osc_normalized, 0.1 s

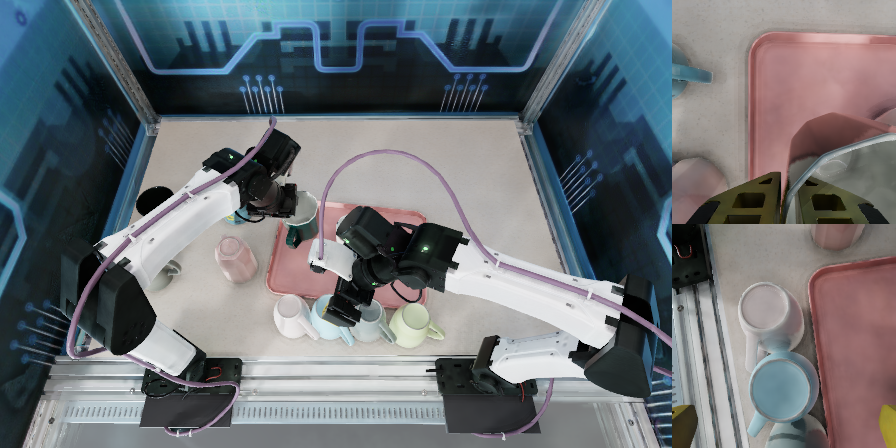R 131 6 185, 5 56 -83, 97 -23 -10, 93. L 316 121 171, 35 -10 -93, -10 -99 7, 7. Camera -115 0 850, 50 1 -87, 0 -100 -1

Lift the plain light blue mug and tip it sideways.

[-0.005, -0.009, -0.009, -0.033, -0.015, 0.024, -1.00, 0.000, 0.000, 0.000, 0.000, 0.000, 0.000, 1.00]
